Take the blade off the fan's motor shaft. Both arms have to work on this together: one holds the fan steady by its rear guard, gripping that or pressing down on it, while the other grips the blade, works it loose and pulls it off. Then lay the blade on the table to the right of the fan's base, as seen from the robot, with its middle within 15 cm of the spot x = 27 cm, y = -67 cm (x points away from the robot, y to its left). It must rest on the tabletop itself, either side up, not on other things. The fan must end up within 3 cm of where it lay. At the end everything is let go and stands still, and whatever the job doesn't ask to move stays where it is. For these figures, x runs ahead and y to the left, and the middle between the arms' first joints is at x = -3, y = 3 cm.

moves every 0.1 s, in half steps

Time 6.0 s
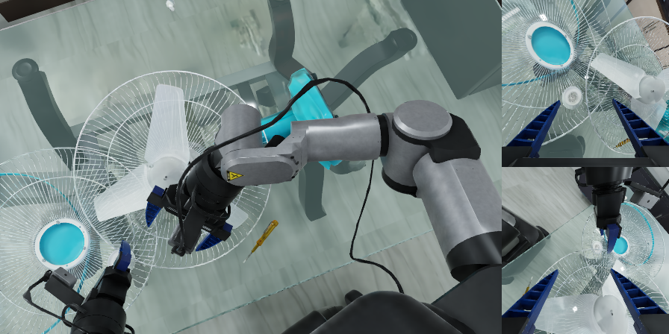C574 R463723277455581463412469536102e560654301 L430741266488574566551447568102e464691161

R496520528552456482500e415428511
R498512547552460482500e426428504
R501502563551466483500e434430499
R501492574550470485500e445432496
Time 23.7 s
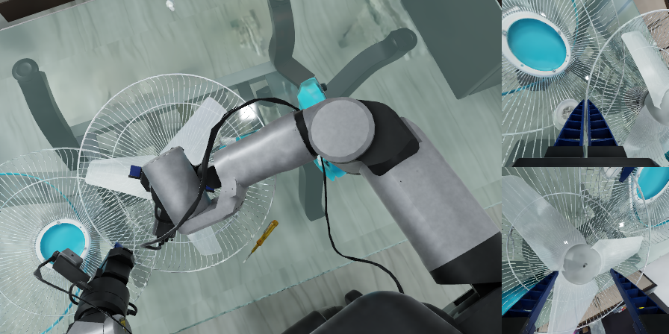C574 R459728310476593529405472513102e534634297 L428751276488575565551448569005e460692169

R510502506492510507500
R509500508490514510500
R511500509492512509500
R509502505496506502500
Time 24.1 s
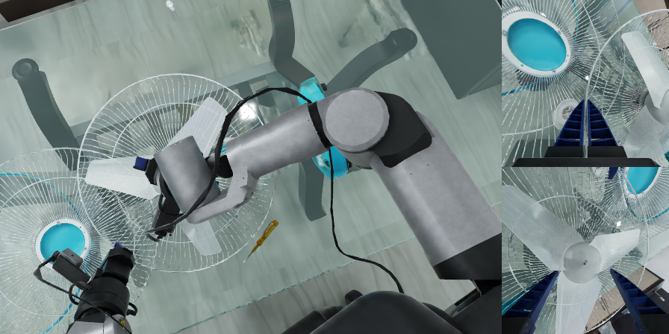C574 R460728311472593526408467522102e538634300 L428751276488575565551448569005e460692169

R506502501
R503502502
R504502505
R504502505
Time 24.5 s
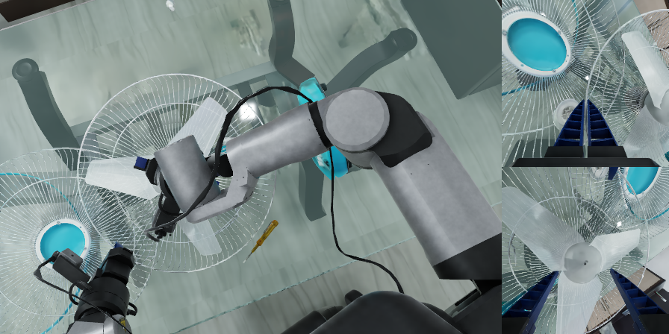C574 R460728310473593525408467523102e538634300 L428751276488575565551448569005e460692169

R505502503
R503502502
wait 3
R499506502
R496512502500498500500
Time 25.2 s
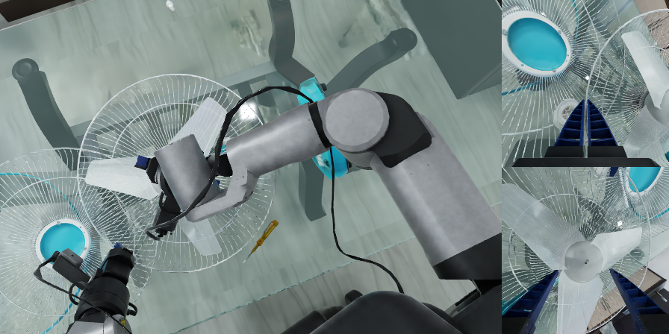C574 R461729311473593526408467522102e538635299 L428752276488575565551448569005e460692169

R494514499
R496512500
R497510501
R497510501
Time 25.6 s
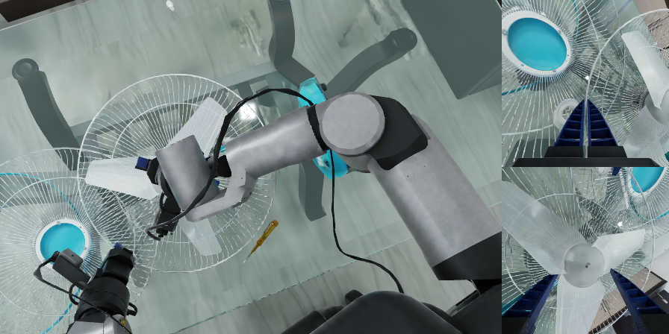C574 R460731311473593525408468522102e538636299 L428752276488575565551448569005e460692169

R497510501
R497510501
R497506501
R497506501
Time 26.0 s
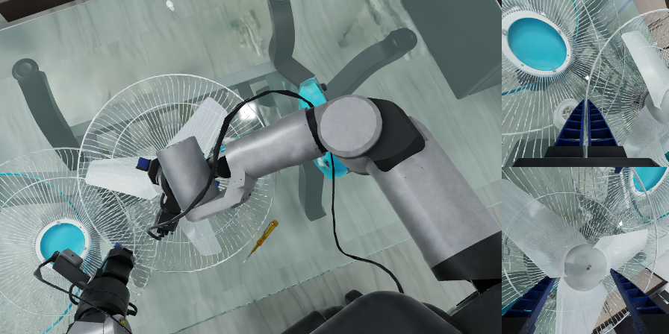C574 R460733312473593525408468522102e537637298 L428752276488575565551448569005e460692169

R497508501
R497510501
R497510501
R497506501
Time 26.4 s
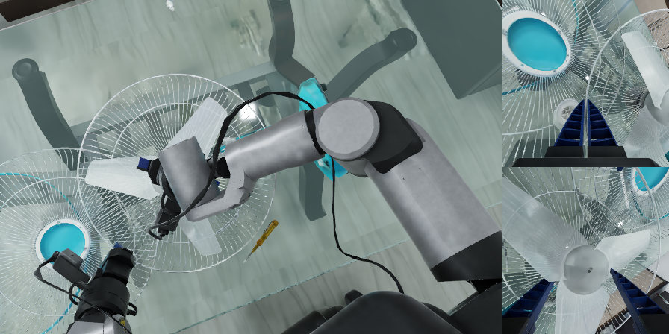C574 R460735312473593525408468522102e537638298 L428752276488575565551448569005e460692169

R498506499
R497508501
R497508501
R497504501500500500460
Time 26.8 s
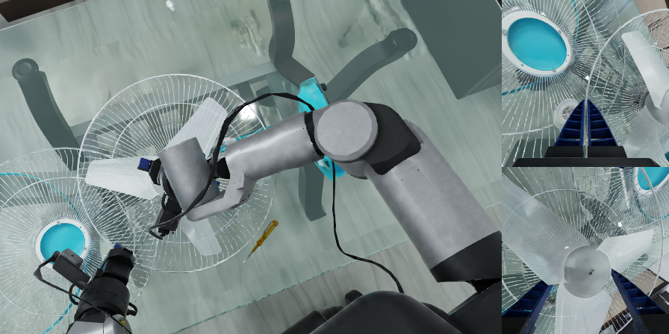C574 R460736312473593525408467522097e537639298 L428752275488575565551448569005e460692169

R497500498500498500460
R501500498500500500460
R501500498500500500460
R501502498500500500460
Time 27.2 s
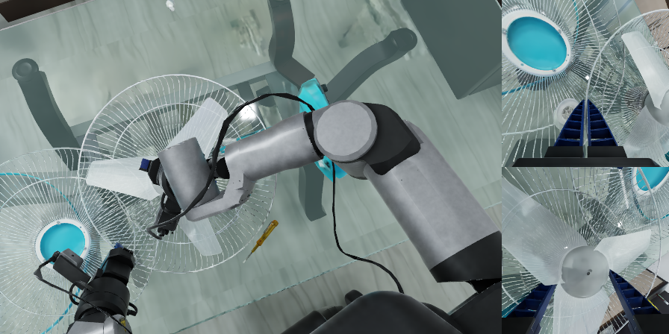C574 R460736312473593525408467522091e537639298 L428752275488575565551448569005e460692169

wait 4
R501498498
R499496497501502503490
R498492496501506503490
R496490495
